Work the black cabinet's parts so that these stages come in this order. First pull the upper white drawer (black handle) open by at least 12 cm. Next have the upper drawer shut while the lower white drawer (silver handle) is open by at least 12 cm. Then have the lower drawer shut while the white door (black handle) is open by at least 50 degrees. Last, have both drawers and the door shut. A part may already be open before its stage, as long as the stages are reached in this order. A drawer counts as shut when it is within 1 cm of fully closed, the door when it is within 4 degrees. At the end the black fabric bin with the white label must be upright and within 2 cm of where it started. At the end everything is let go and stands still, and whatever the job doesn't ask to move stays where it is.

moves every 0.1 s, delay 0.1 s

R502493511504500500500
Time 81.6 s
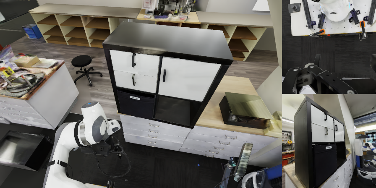C546 R463691313520592467405527517088e463628218

R504486523509499499500
R508476536514499499500
R509473542516498499500
R510470546517498499500
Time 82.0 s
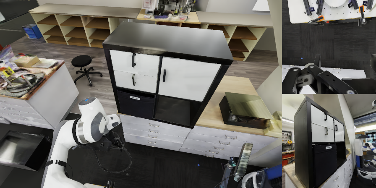C546 R464684324521596482405525520088e463627218

R509471545516498498500
R509471546516498498500
R510471546516498499500
R510471546517498499500
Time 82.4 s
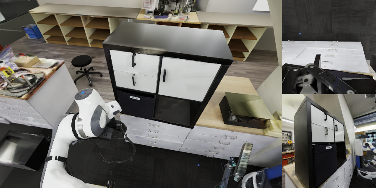C546 R468671343523597508405521523088e462626220

R510471545517499499500
R509471545517499498500
R509471546517498499500
R509471547517498499500
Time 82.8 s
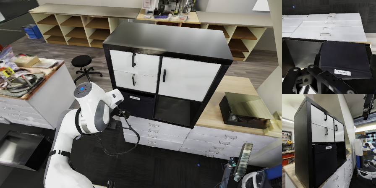C546 R471658362524591533405516526088e462625223

R510472546517499499500
R509471546517499498500
R509471546517498498500
R509470546517499499500
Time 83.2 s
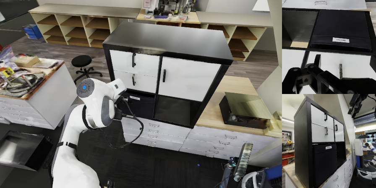C546 R474646382524580556404510526088e462623229

R510470547517499499500
R509470547517498498500
R509470546518498498500
R509471545517499499500
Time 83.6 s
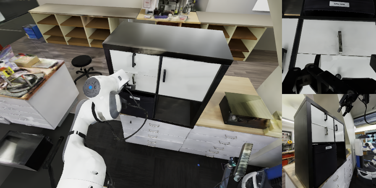C546 R478633401523562575403505526088e463620238

R508472544516499499500
R506477535513499499500
R505483525510500499500
R502492510504500499500
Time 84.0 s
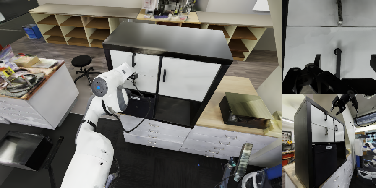C546 R480623417522545587403500524088e464618248

R500497504
hold
hold
hold
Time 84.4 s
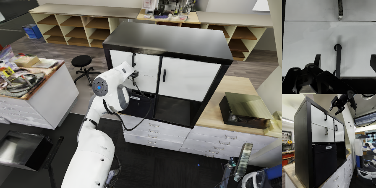C546 R481621419522543588403500524088e464618250

R503500509500500500460
R506500519500500500460
R509500527500500500460
R509499528501500500466
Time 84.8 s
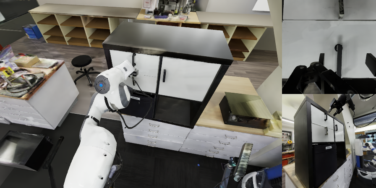C546 R482622424522543587403500524071e465617254

R508498526501500500475
R508498525500501500485
R507498524500501500494
R506498521
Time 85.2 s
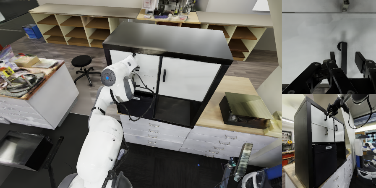C546 R485622434522543588403500524042e469618265

R504499512500500500460
R502500505500500500460
R500499501500500500460
R500499501500500500470
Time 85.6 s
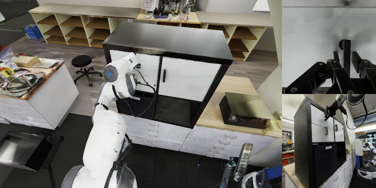C546 R487622439522543588403500524026e470618270

R501499500500500500479
R502500499500500500488
R499500490500500500488
R497500481500501500488
